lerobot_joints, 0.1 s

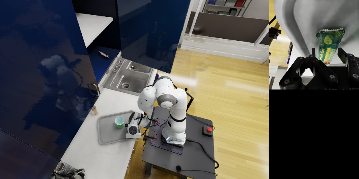R joints 9 12 5 -154 -79 144 154, 373 13 23, 21 -52 -83, 93 37 0, 60. Camera 163 588 1287, 20 -61 -76, -95 -30 0
{"j1.pos": 8.9, "j2.pos": 12.2, "j3.pos": 5.0, "j4.pos": -154.3, "j5.pos": -78.5, "j6.pos": 144.3, "j7.pos": 154.0, "grip.pos": 68}

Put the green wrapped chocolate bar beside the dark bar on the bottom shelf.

{"j1.pos": 8.9, "j2.pos": 12.4, "j3.pos": 5.0, "j4.pos": -154.0, "j5.pos": -77.9, "j6.pos": 144.1, "j7.pos": 153.8, "grip.pos": 41}
